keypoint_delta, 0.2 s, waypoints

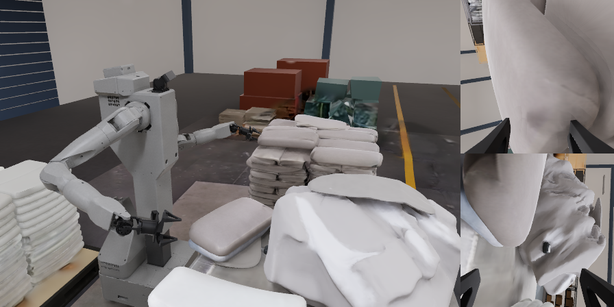R -221 785 1237, 94 25 24, 25 -97 3, 89. L 220 794 2559, 94 35 2, -35 94 -2, 49. Head 14 56. Camera 955, 0 34 94, 100 0 0

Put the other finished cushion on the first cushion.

R500500500499504500501496500 L486498487513461477484539472
